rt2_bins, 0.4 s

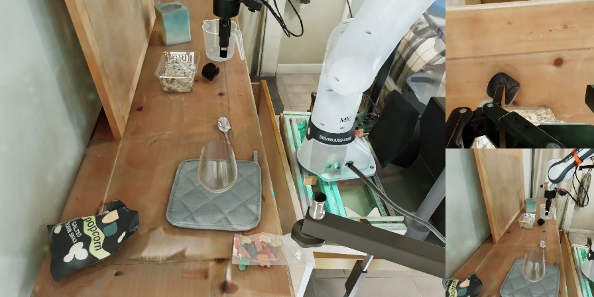R 299 -267 131, 4 1 -100, 0 100 1, 86. Camera 286 736 610, 1 -75 -67, -100 -2 0

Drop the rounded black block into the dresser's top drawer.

0 145 108 120 128 129 131 2
